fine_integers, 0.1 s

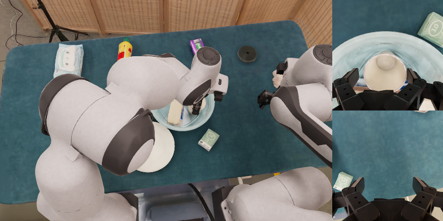R 297 -346 210, 0 0 -100, -22 -98 0, 85. L 392 -99 87, 1 0 -100, -97 24 -1, 85. Camera -28 49 1065, 37 -2 -93, -7 -100 0
29654,-34567,21009,31221,-3480,9,8462,39173,-9850,8735,-19313,24693,-114,8484

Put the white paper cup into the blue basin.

29652,-34568,21008,31217,-3487,-12,8453,39005,-10125,14017,-19586,24558,20,8500
